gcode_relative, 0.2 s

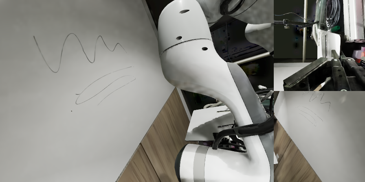R 263 166 69, -16 -97 -19, -5 20 -98, 6. Camera 225 594 462, 60 -78 -18, -76 -49 -43

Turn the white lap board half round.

G91 G1 X10.8 Y0.7 Z37.8 A1.1 B-0.1 C-0.2 S0.5
